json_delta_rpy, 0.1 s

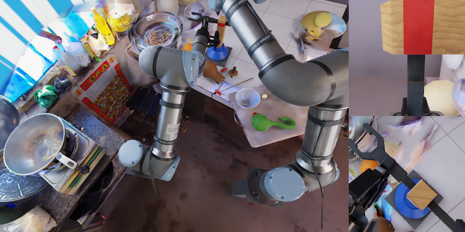R 752 0 364, 29 19 -94, 54 -84 0, 88. L 814 94 263, 100 -5 0, 0 -1 -100, 17. Camera -108 3 973, 38 19 -91, 21 -97 -11

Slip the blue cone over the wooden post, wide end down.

{"left": {"position": {"x": -0.7, "y": -1.8, "z": 0.0}, "grip": 0.00}}
